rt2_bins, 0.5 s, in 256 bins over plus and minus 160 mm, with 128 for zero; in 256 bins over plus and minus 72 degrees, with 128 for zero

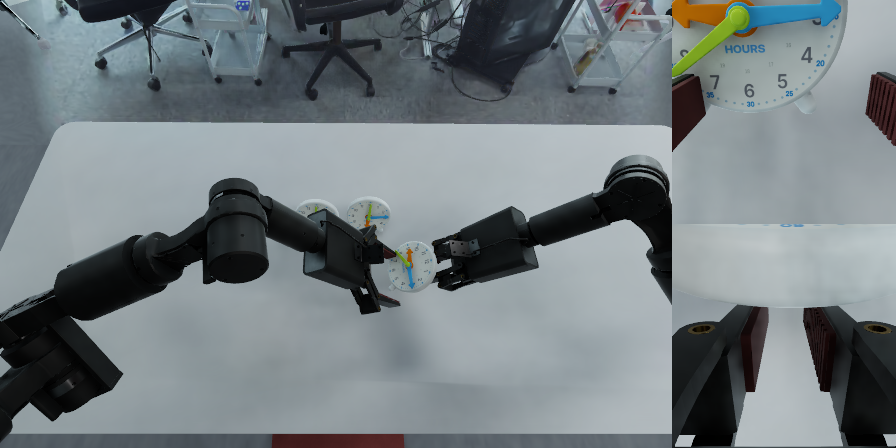R 441 -136 74, -1 60 -80, 100 1 -1, 22. L 422 -87 101, 0 -63 -78, -100 0 0, 85. Camera 208 24 740, 46 -1 -89, 0 -100 1

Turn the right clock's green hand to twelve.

0 128 128 128 128 128 128 255 139 108 145 128 128 128 0
